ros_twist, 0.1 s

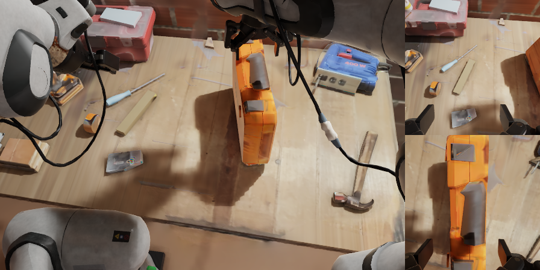R 476 -5 333, 0 -1 -100, 20 -98 1, 89. L 350 343 393, 48 0 -87, 3 -100 1, 90. Camera -107 -6 915, 51 14 -85, 15 -99 -8

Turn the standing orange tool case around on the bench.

right_twist: {linear: {x: 0.036, y: 0.006, z: -0.119}, angular: {x: 0.00, y: 0.00, z: 0.00}}
right_gripper: {position: 0.090}
left_twist: {linear: {x: 0.000, y: 0.000, z: 0.000}, angular: {x: 0.00, y: 0.00, z: 0.00}}
left_gripper: {position: 0.090}
